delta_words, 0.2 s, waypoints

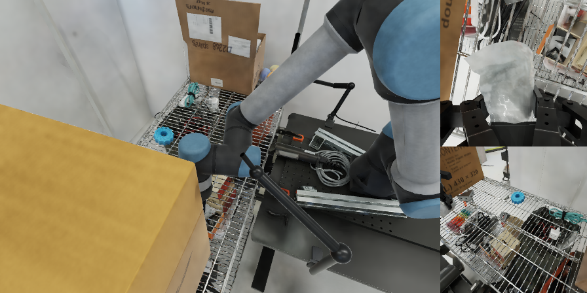R -67 715 336, 0 100 -9, 7 9 99, 38. Camera 770, -1 77 64, 100 1 0

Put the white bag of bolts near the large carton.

R down 14 tipaway 0 close 38
